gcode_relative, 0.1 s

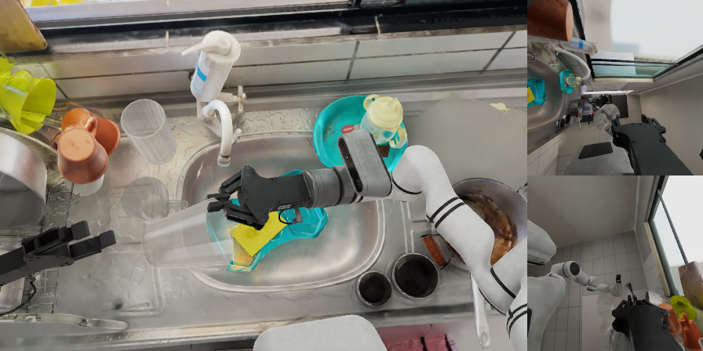R 290 111 323, -15 94 30, 98 19 -10, 7. L 248 257 365, 25 -96 16, -5 15 99, 62. Camera 107 58 928, 34 -3 -94, -8 -100 0

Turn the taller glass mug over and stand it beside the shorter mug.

T1 G91 G1 X-0.8 Y2.3 Z-5.5 A-3.1 B0.3 C-0.6 S0.0
T2 G91 G1 X0.9 Y6.0 Z6.7 A-0.1 B-0.2 C1.6 S62.0
